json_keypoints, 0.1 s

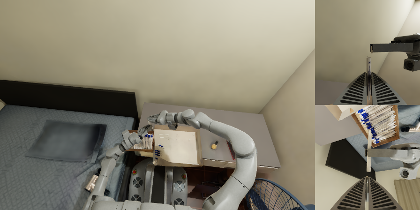R 598 106 314, 28 78 -56, -93 37 4, 3. L 580 97 242, 66 -73 20, -71 -51 49, 9. Camera -45 3 1295, 62 4 -78, 9 -100 1
{"right": {"points": [563.9, 12.2, 380.9, 608.3, 101.9, 313.7, 587.0, 110.2, 314.7]}, "left": {"points": [501.2, 184.4, 217.2, 569.8, 90.0, 248.7, 590.2, 104.5, 234.8]}}

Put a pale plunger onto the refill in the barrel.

{"right": {"points": [562.6, 18.0, 380.4, 606.7, 110.4, 317.1, 588.2, 118.0, 318.5]}, "left": {"points": [501.1, 184.3, 217.1, 571.7, 91.4, 247.3, 588.1, 103.1, 236.1]}}
